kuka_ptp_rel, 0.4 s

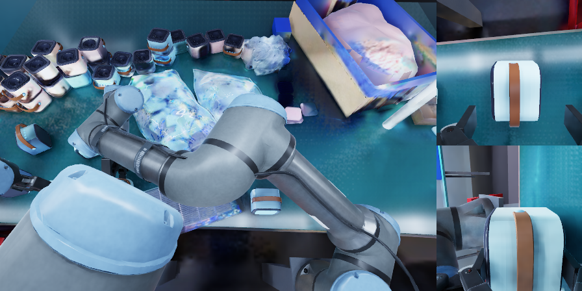R joints -29 -148 -52 -112 141 -51, 270 338 65, -88 -1 -47, 47 0 -88, 71. L joints -22 -68 -136 -66 90 -108, 235 530 136, 0 0 -100, 7 100 0, 88. Camera 78 -3 766, 45 2 -89, 3 -100 -1

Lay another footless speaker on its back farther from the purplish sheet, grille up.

R: PTP_REL {A1 -0.64, A2 -1.23, A3 2.76, A4 -2.06, A5 -0.42, A6 -0.75}
R: GRIP(87.6)
L: PTP_REL {A1 -1.09, A2 -3.82, A3 -3.51, A4 7.33, A5 -0.02, A6 -1.09}
